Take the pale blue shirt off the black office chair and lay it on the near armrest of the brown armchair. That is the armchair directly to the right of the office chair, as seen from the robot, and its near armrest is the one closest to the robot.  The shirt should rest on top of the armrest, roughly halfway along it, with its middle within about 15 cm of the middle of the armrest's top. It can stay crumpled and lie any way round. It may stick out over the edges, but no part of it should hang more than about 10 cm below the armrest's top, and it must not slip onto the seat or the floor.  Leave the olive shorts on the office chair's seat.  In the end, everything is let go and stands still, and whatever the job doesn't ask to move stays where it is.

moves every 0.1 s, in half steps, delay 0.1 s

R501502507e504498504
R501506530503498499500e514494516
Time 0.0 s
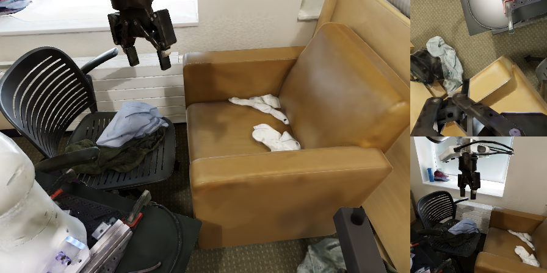C549 R473583363514595471421528554088e402494282

R502512564505498498500e529486537
R501522606510496498500e546480564
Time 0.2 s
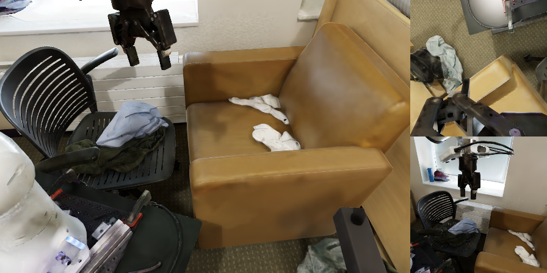C549 R473583364514595472421528554088e402494282

R498534647512496499500e563476597
R491548683513496500500e577476628
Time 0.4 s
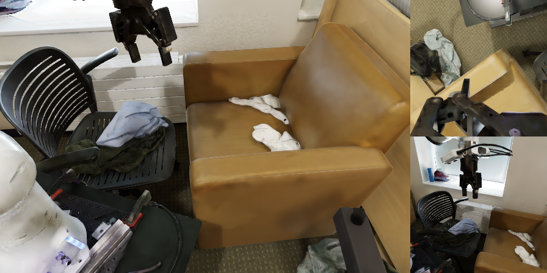C549 R473585371517596476420528553088e405492285

R478566713514498503500e583482660
R464586737514498503500e583494687
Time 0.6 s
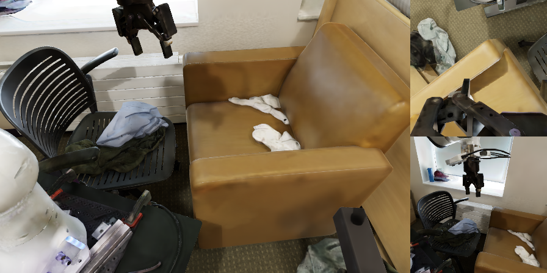C549 R472588384518596481419526552088e409491292

R445608752515498505500e576510709
R457586687509500504500e555514662
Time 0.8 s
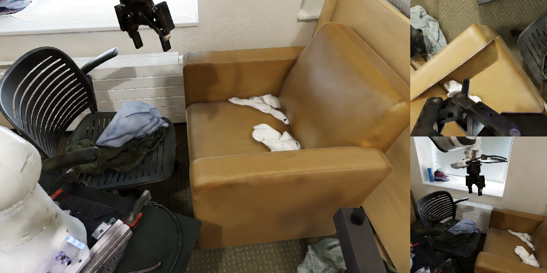C549 R469594400518597486418523552088e414490304

R441602688511500505500e542532669
R423618698514502507500e531550675
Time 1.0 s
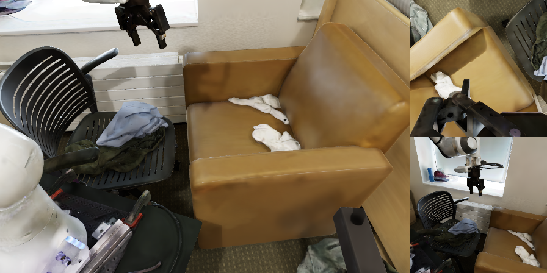C549 R464602415518598489417521551088e418491316

R392642719519500507500e518570691
R414614663513502506500e509560650
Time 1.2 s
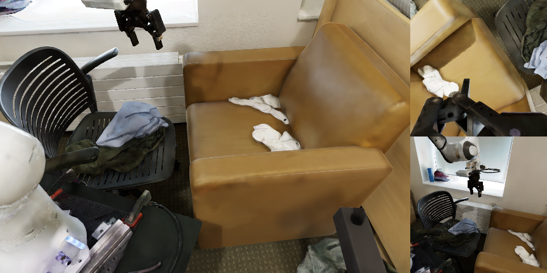C549 R458610428517598494416517552088e420494327

R403632657511502505500e499578654
R394644653513502506500e486592652
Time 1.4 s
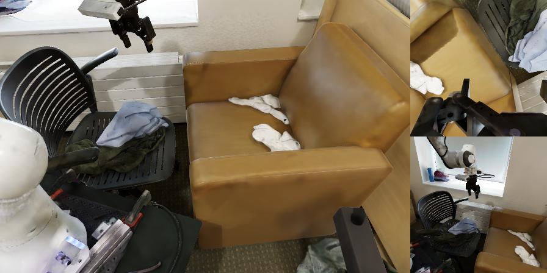C549 R449620441515599497415514551088e421498339

R370664656516502508500e472610654
R354680644515502510500e459624652
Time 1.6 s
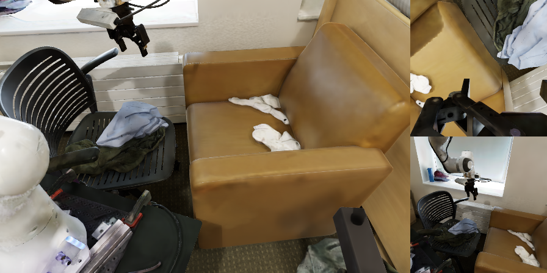C549 R440630451514599501415511551088e420504348

R355682624513504509500e453630638
R371668601513504506500e451626614
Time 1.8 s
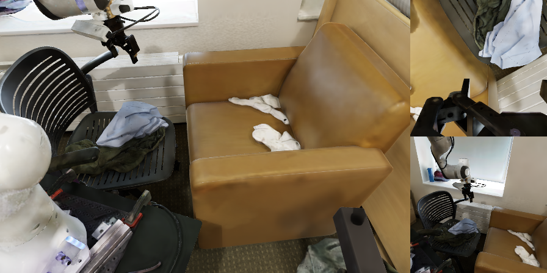C549 R428643460511599505414506551088e417511359

R395642579511504505500e455614589
R423608560509504504500e463592564
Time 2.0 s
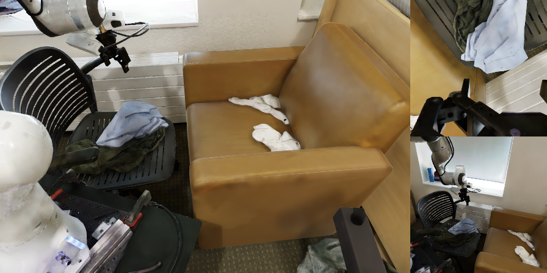C549 R417656466509599508414503551088e413520367

R453570544505504503500e474564543
R479534532e486538524
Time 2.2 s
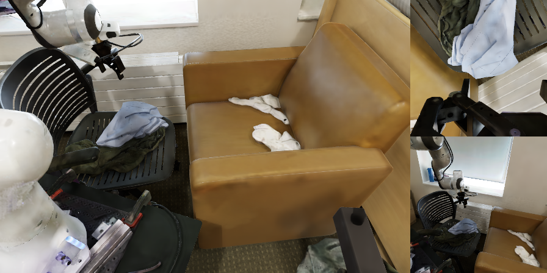C549 R410664469507599510414501551088e411526371

R497510523
R504498518
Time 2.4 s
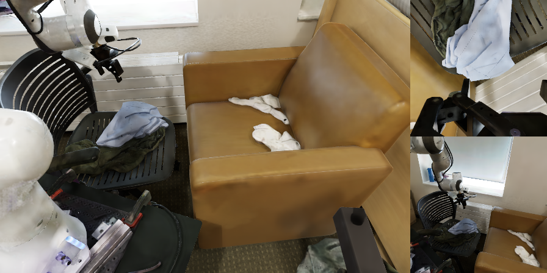C549 R408668471507599510414501551088e410529373

R505498512
R504500506
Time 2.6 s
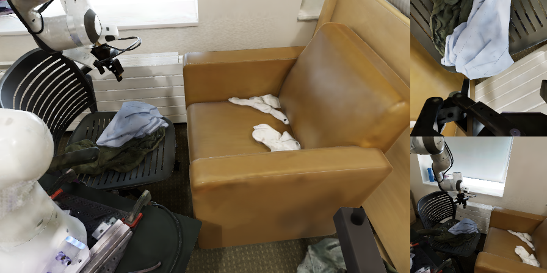C549 R408667472507599511414501551088e410530374

R503502504
R503502504
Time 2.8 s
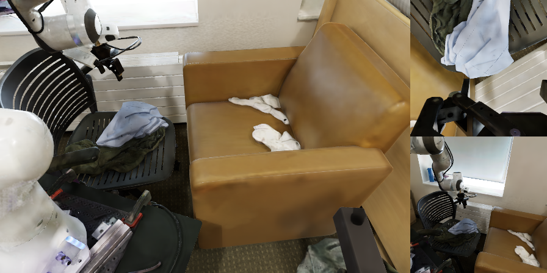C549 R408667472507599511414500552088e410530374

hold
hold
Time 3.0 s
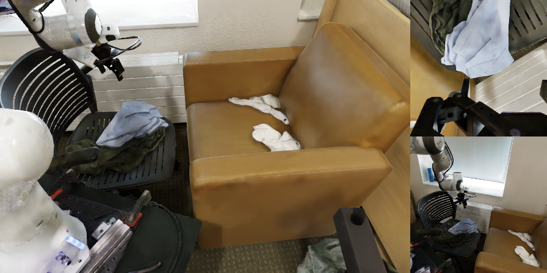C549 R409667473507599511415500552088e410530374

hold
hold
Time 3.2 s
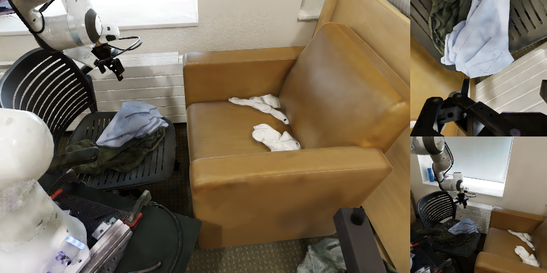C549 R409667473507599512415500553088e410530374

hold
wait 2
R504526502500500500460
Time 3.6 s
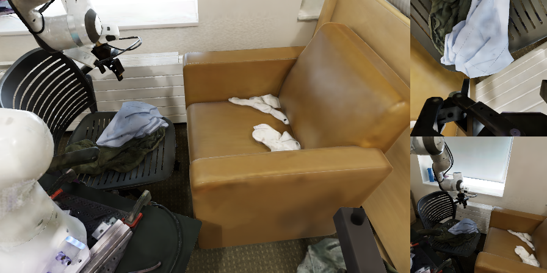C549 R409667473507599512415500553088e409530374

R508554506500500500460
R514582512500502500460
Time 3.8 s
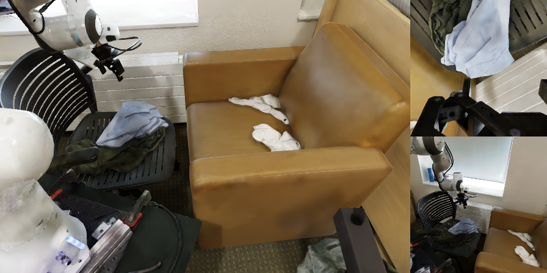C549 R409668473507599511415501553081e409531374

R516598517502502501466
R515596523504500502476
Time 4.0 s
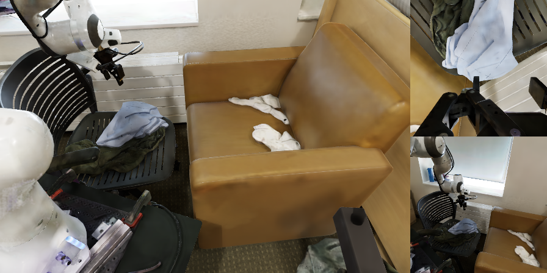C549 R410672472508599510415502553066e409533375

R514598530504500500486
R515596532
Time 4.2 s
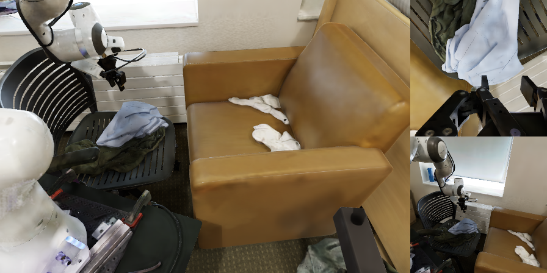C549 R411681472508599509416503553044e409540379

R516594535505500503500
R516596535507500504500
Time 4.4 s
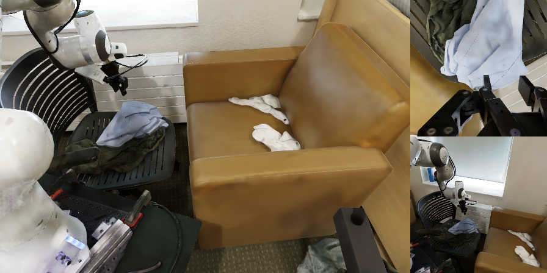C549 R412688473509599508416503554042e409546381

R516598535507500504500
R517596533507500504500
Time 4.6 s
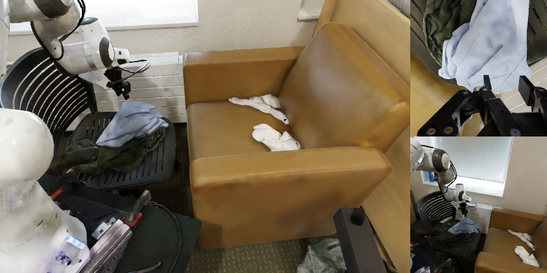C549 R413694474509599508416503554042e410552383

R514596534507500504500
R512590533507500504500
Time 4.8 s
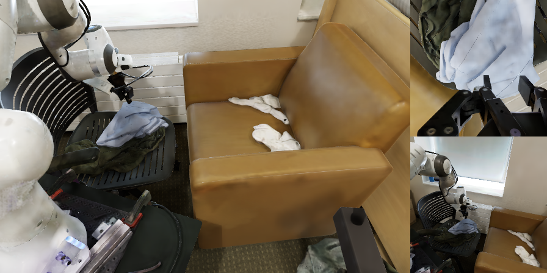C549 R414701475509599508416504554042e410558384

R509582531507498504500
R507568530507498504500
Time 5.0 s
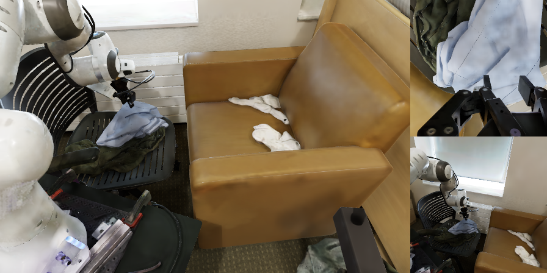C549 R415708476509599508416504555042e411565385

R506556528507498504500
R507544526507498504500
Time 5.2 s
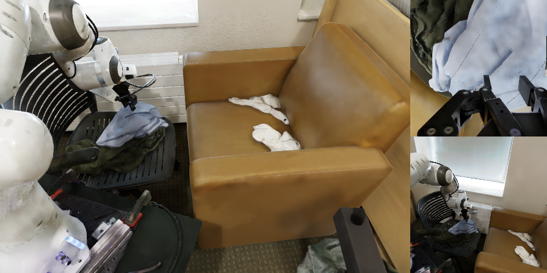C549 R416713477510599508416503555042e411570385

R507536521504498504500
R506530519504498504500
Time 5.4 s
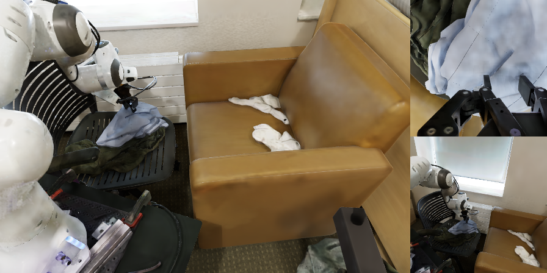C549 R416715478510599509416503555042e411573385

R505526516
R504524513
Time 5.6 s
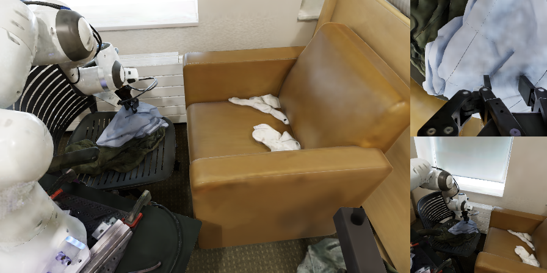C549 R416718479510599510416503555042e411576385

R504524511
R504524509
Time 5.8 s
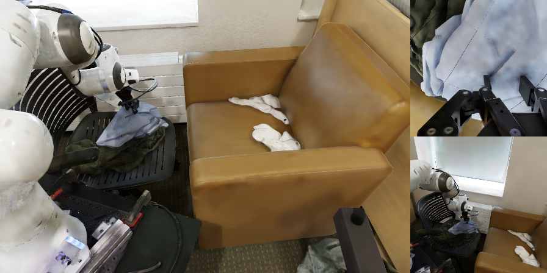C549 R416719479510599510416502555042e412578385

R504518506
R504512506
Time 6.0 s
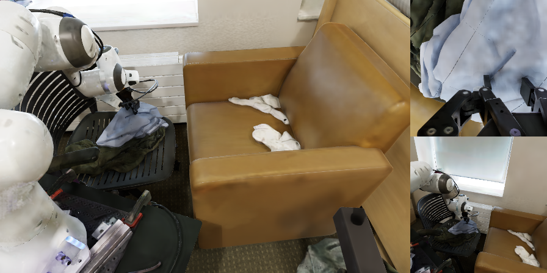C549 R416721480509599511416502555042e412580385

R504506504
R503504504
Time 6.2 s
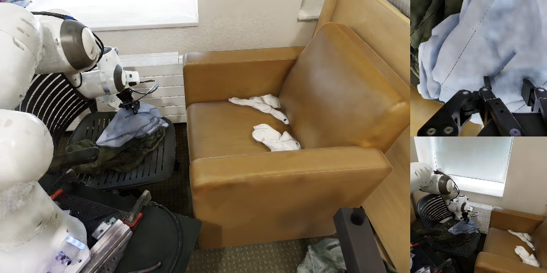C549 R416721480509599511416502555042e412581384

R504502502
R504502502
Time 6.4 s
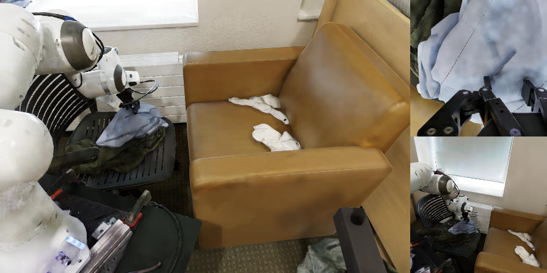C549 R416721480509599511416502555042e412582384

hold
hold
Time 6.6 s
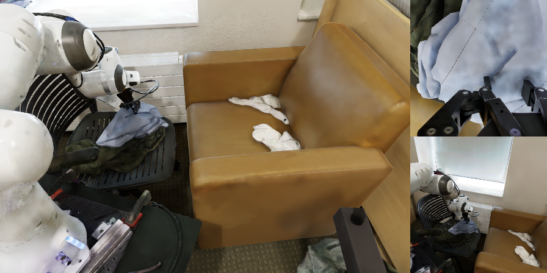C549 R417722480509599511416501555042e412582384

hold
hold
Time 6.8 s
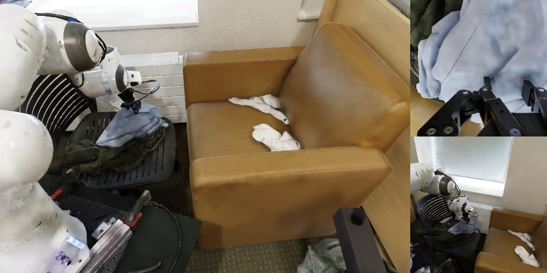C549 R417722480508599511416501554042e413582384

R496500498
hold
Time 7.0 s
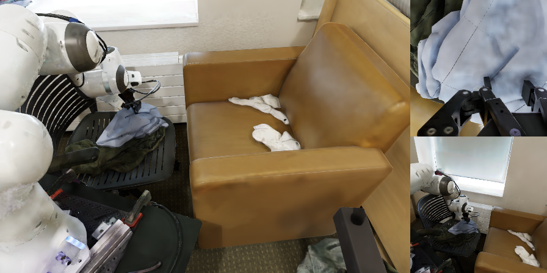C549 R417722480507599511416500554042e414582384

hold
hold
